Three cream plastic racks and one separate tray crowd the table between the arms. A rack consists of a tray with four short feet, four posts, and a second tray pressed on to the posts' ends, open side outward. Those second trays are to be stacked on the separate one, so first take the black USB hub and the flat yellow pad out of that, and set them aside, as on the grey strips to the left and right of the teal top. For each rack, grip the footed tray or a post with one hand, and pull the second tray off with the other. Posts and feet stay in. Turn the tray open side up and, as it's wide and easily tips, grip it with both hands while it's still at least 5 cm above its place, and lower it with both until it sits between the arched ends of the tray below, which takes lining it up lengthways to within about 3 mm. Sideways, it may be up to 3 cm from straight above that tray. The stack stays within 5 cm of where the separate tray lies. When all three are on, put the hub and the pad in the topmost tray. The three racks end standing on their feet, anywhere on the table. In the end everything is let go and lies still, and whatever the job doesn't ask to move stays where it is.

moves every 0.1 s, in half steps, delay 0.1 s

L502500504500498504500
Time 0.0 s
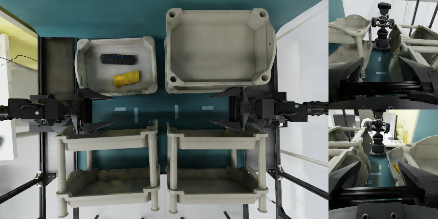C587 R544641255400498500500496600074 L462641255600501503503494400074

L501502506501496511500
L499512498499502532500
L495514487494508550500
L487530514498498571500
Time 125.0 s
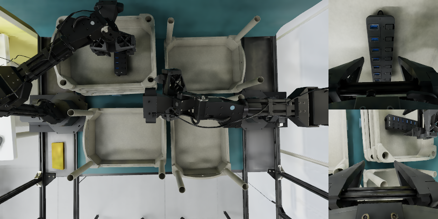C587 R498639272447578533501461592058 L462664311499600499600501503073

L485404427504530516500
L482410379509556522500
L476438346515576524500
L466464342516582523500
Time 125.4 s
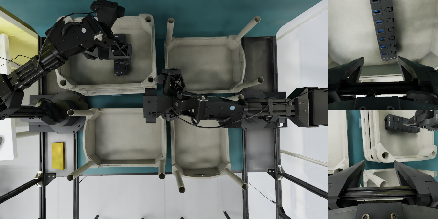C587 R498639272447578533501461592058 L459648297490599504598511481073

L450496350516584523500
L443512356515586524500
L440522367514590522500
L439530374512592519500
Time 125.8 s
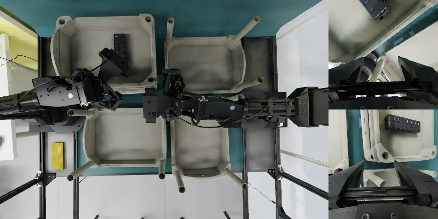C587 R498639272447578533501461592058 L451644270486597520572524435073

L438536384508592516500
L439538390506592512500
L437542395506592511500
L436544398504592507500
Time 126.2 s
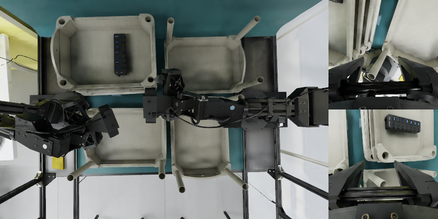C587 R498639272447578533501461592058 L440648248496595530523530407073

L429548402502592508500
L426548405499592507500
L419554409497594508500
L415558409496594509500
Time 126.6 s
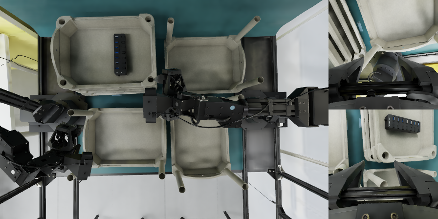C587 R498639272447578533501461592058 L428654230512596525467528410073

L407568411494594510500
L398574411493592508500
L387584417494588510500
L382594419495584512500
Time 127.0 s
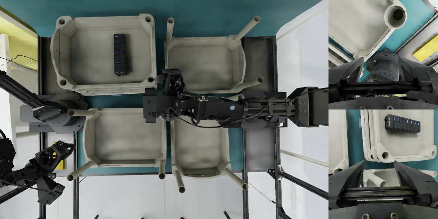C587 R498639272447578533501461592058 L411663214520598508422521441073

L379610432497570515500
L378624444500558518500
L381636458501546520500
L384642468501538520500
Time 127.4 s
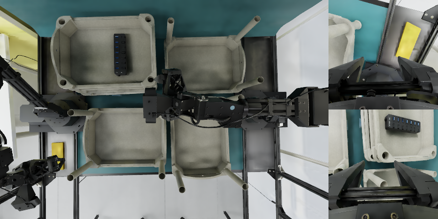C587 R498639272447578533501461592058 L390679201512599493403510479073

L401642486506526517500
L416640503511516512500
L451608523517506507500
L478578536520502503500
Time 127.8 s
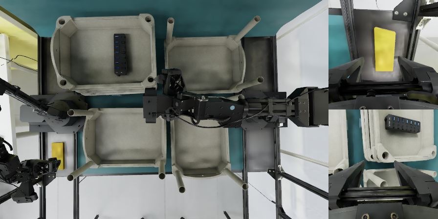C587 R498639272447578533501461592058 L374700196501600492400501495073

L495548534518498500500
L500530527512498498500
L502522521510500497500
L504520521508500498500
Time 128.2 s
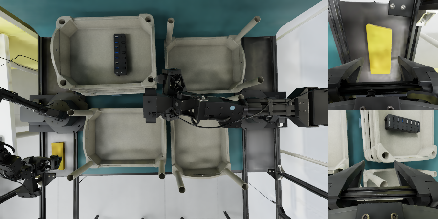C587 R498639272447578533501461592058 L372705198500600496400500495073

L503520519508500498500
L503518519508498498500
L502514512506498499500
L500508509
L500504504
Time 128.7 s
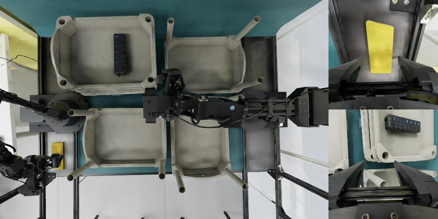C587 R498639272447578533501461592058 L372707200501600499400501495073

hold
hold
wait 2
L501508497500502500500
L503514496500506500500
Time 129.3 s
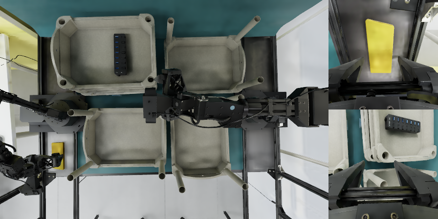C587 R498639272447578533501461592058 L372708201501600500400501495073

L504524495500506500500
L504532495
L504530498
L504524498
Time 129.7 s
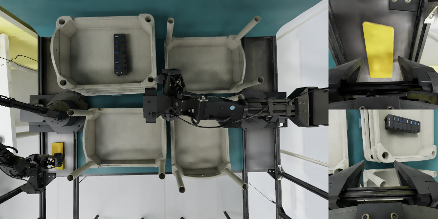C587 R498639272447578533501461592058 L372712200501600500400501498073

L505514497
L504506498
L504502500
L504500500
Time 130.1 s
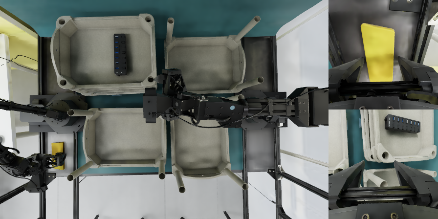C587 R498639272447578533501461592058 L372715200501600500400501498073

L504500498
L504500498
hold
hold
hold
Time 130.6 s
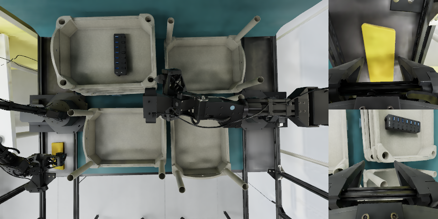C587 R498639272447578533501461592058 L372715200501600500400501498073

hold
hold
L500498500500502500460
L500498500500502500460
L499498498500500500460
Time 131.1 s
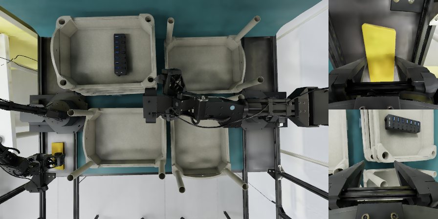C587 R498639272447578533501461592058 L372715200501600500400501498058

L500500500500500500460
L500500500500500500460
L499498498500500500460
hold
